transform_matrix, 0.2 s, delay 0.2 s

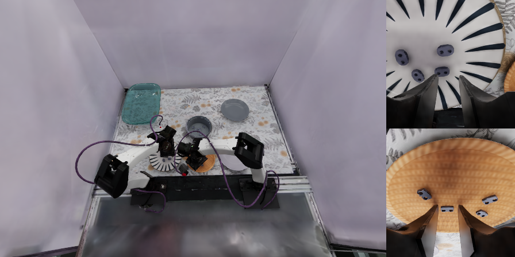R 150 6 20, 0 0 -100, 74 68 0, 27. L 176 190 42, 25 -5 -97, 8 -99 7, 29. Camera -179 38 941, 51 1 -86, -2 -100 -2
right matrix: -0.678 0.735 0.003 0.150 0.735 0.678 0.001 0.006 -0.002 0.003 -1.000 0.020; gripper: 0.027
left matrix: 0.965 0.077 0.251 0.176 0.091 -0.995 -0.047 0.190 0.247 0.068 -0.967 0.042; gripper: 0.029

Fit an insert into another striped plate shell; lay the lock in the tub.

right matrix: -0.678 0.735 0.004 0.150 0.735 0.678 -0.001 0.006 -0.003 0.002 -1.000 0.020
left matrix: 0.967 0.096 0.235 0.173 0.102 -0.995 -0.016 0.195 0.232 0.039 -0.972 0.038
